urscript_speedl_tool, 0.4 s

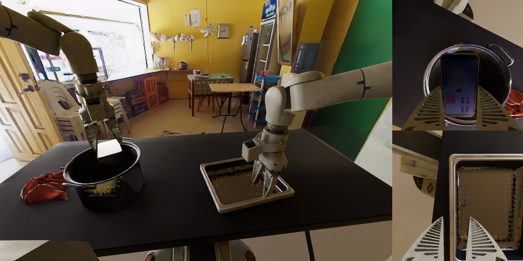R 238 454 424, 0 100 0, -25 0 97, 55. L -337 327 514, -2 100 5, -85 1 -53, 76. Base. Camera 570, 0 46 89, 100 0 0

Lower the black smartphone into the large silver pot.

speedl(in_tool([0.000, 0.000, 0.000, 0.00, 0.00, 0.00]), a=5) # right
rq_move(136) # right
speedl(in_tool([-0.064, 0.045, 0.058, 0.00, 0.04, -0.01]), a=5) # left
rq_move(180) # left
set_base([0.000, 0.000, 0.000])
